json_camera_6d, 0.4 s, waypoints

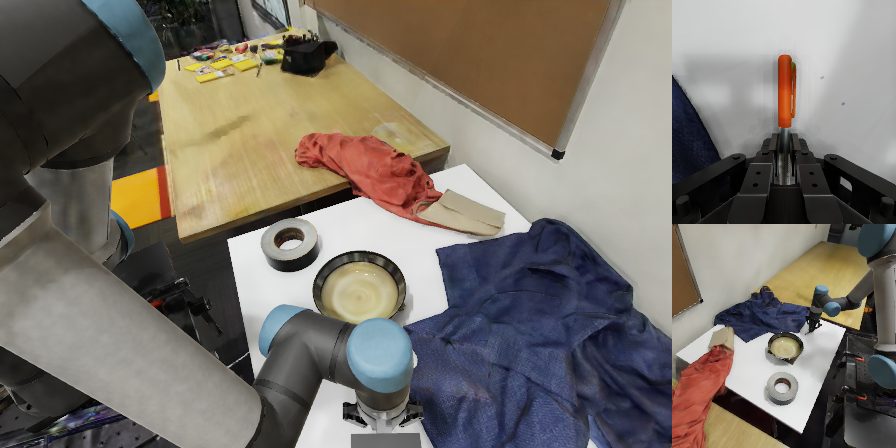R 80 345 616, 10 69 71, -99 6 8, 10. Camera 711, -10 -70 -71
{"arm": {"position": [0.080, 0.345, 0.616], "rotation": [-0.013, 0.717, -0.697, -0.995, 0.060, 0.081], "gripper": 0.010}}

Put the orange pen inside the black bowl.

{"arm": {"position": [0.076, 0.312, 0.583], "rotation": [-0.435, 0.675, -0.596, -0.895, -0.251, 0.368], "gripper": 0.000}}
